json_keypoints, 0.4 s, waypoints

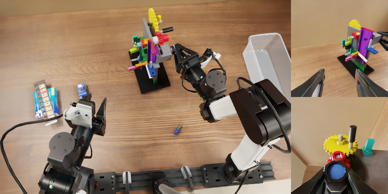R 403 -92 192, 89 45 9, 9 3 -100, 28. L 217 172 246, 93 -33 -14, -33 -94 0, 44. Camera -41 47 891, 37 -2 -93, -8 -100 -1
{"right": {"points": [296.6, -146.1, 181.0, 400.9, -92.5, 215.9, 405.0, -90.9, 168.2]}, "left": {"points": [104.7, 211.6, 262.5, 206.2, 141.9, 246.3, 227.4, 202.0, 246.0]}}

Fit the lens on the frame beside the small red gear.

{"right": {"points": [294.8, -140.1, 182.4, 399.0, -85.8, 214.7, 403.0, -84.9, 171.5]}, "left": {"points": [104.7, 211.5, 262.5, 206.1, 141.5, 246.4, 227.5, 202.1, 246.1]}}
